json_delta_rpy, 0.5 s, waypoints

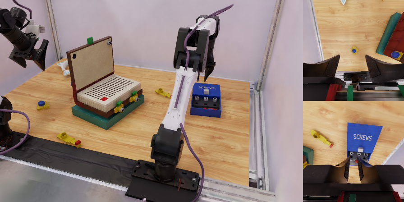R 495 -332 115, 29 11 -95, 22 -97 -4, 25. L 257 327 186, 58 -1 -82, -1 -100 0, 89. Camera -556 -440 623, 81 26 -52, 30 -95 0

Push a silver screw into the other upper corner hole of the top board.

{"right": {"position": {"x": -17.8, "y": -32.9, "z": -22.6}, "rotation": {"roll": -4.0, "pitch": 8.2, "yaw": -6.3}, "grip": 0.27}, "left": {"position": {"x": 0.1, "y": -0.2, "z": 0.0}, "rotation": {"roll": 0.0, "pitch": -0.1, "yaw": -0.1}, "grip": 1.00}}
